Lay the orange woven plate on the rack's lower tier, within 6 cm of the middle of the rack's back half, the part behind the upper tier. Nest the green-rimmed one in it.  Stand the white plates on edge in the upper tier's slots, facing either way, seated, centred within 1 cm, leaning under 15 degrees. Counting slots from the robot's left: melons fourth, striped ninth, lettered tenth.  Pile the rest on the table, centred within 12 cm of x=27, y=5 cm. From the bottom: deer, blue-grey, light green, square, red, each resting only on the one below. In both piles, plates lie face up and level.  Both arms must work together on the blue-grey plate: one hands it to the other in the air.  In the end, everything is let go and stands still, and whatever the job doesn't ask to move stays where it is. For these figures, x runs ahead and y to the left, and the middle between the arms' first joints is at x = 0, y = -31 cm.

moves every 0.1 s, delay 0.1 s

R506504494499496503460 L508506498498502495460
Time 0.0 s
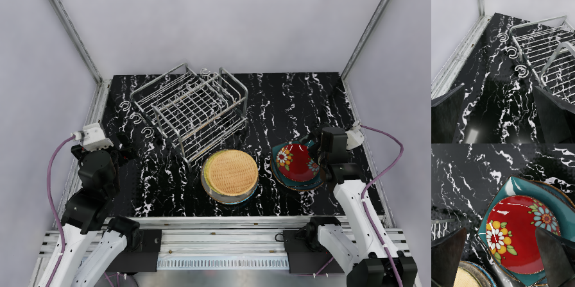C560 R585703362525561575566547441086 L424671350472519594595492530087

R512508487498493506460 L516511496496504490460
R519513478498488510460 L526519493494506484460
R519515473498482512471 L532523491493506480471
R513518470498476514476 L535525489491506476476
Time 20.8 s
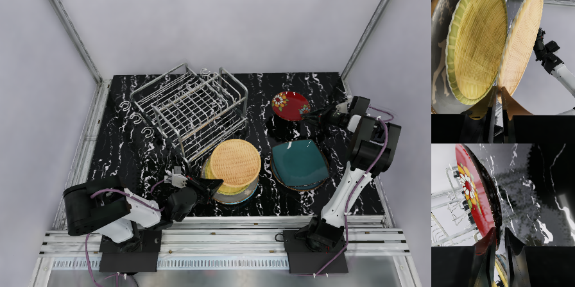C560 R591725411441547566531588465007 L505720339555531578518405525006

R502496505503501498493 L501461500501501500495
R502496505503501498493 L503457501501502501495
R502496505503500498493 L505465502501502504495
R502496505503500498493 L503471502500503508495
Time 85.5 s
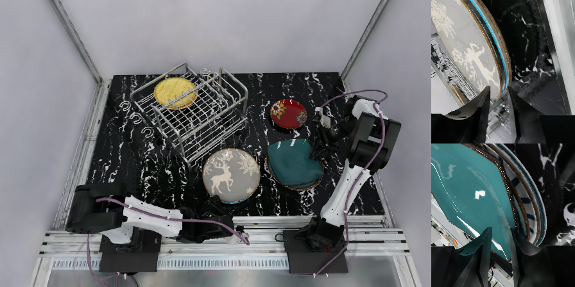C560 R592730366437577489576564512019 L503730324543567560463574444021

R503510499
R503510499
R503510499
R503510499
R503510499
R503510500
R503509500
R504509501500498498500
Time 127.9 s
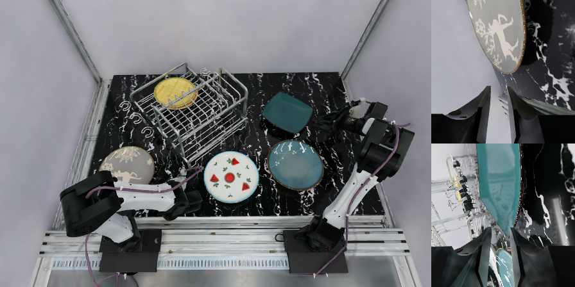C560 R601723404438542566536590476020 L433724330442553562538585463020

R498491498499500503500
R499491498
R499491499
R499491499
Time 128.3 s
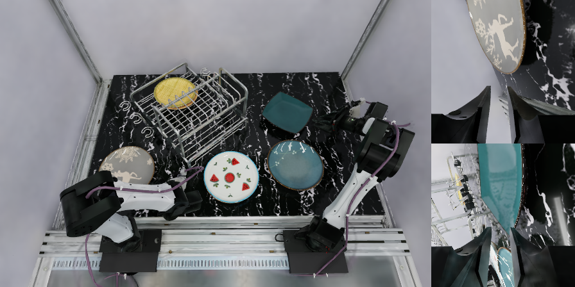C560 R601723403438542566535590475020 L433724330442553562538585463020

R501490484499501499500
R503489470498502496500
R503490469499502496500
R505493461498502494500
R506500458496502493500
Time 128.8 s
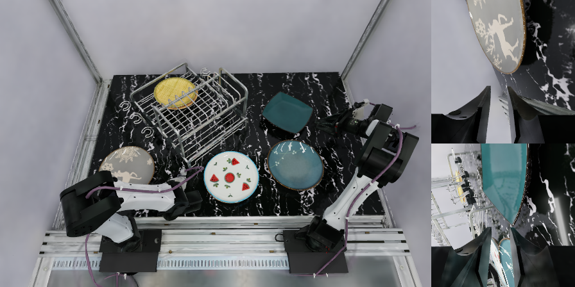C560 R602718397440543568538589477020 L433724330442553562538585463020

R504505449494502492500
R504505445493503491500
R503504444493503490500
R503504445494502489500
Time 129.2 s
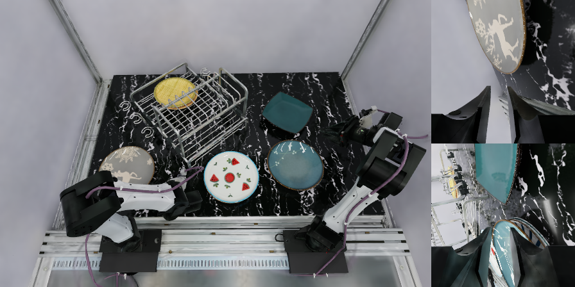C560 R604717384446549568544586474020 L433724330442553562538585463020

R501507456494501492500
R500509455493501492500
R498510452492501492500
R497510445492502492500
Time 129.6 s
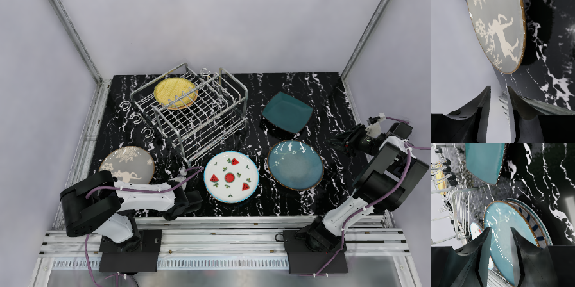C560 R606716372452555569552581472020 L433724330442553562538585463020

R498508455493502493500
R497508455493502493500
R495510452492501492500
R494512445491502492500
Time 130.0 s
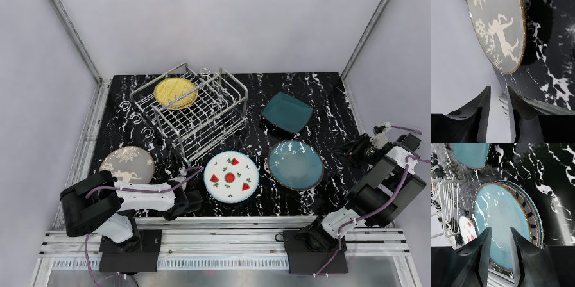C560 R607714361460560569559575470020 L433724330442553562538585463020

R494510457492501494500
R491512461491500495500
R489515465490499496500
R488517465490499498500
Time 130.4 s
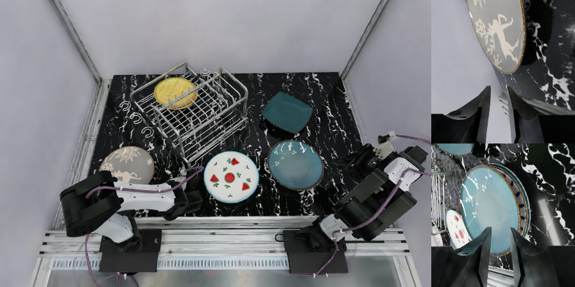C560 R608714352466564569565569467020 L433724330442553562538585463020

R487518472490498499500
R485520480490496502500
R485519485490497503500
R485519489490496505500
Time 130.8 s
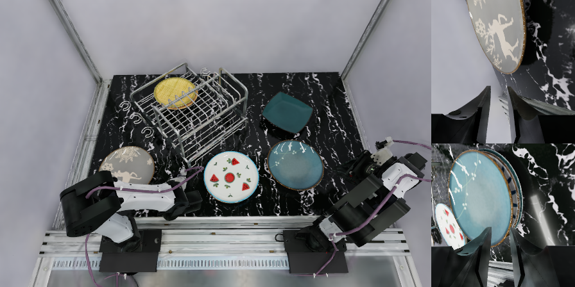C560 R606716346469569565568564465020 L433724330442553562538585463020

R484519492490496507500
R483519494491495508500
R485518494491496508500
R486516494491496508500
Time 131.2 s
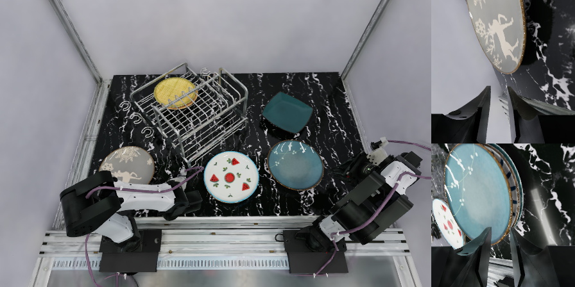C560 R604719346464570561568565466020 L433724330442553562538585463020

R487515495492496507500
R487514496492496507500
R490511495493497506500
R492508495494498504500
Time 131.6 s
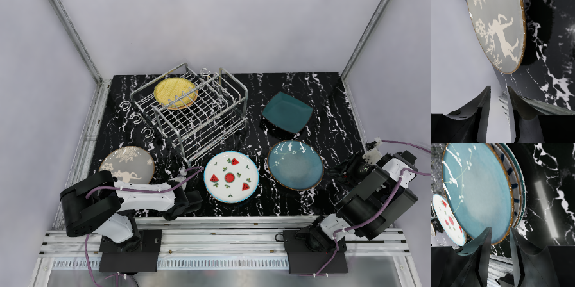C560 R602721346459571557566567466020 L433724330442553562538585463020

R494507495495499503500
R495505495495499503500
R495505495495499503500
R495505495495499503500
R495505495495499503500
R495505495495499503500
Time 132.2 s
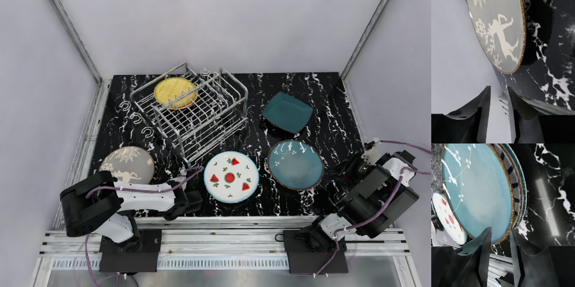C560 R601722346458571557566567465020 L433724330442553562538585463020

R496505495496499502500
R497503496497500501500
R499501498
hold
